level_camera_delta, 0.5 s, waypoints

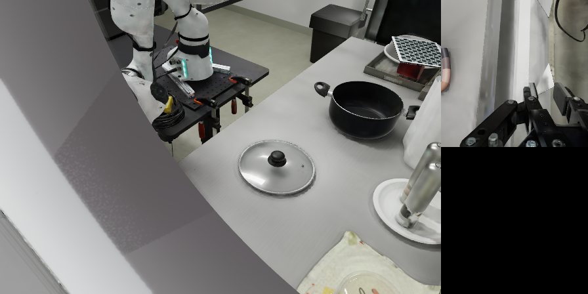R -386 811 885, -62 78 10, 59 37 71, 23. Camera 783, 0 67 75, 100 0 0

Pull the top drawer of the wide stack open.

R577483408487495484499
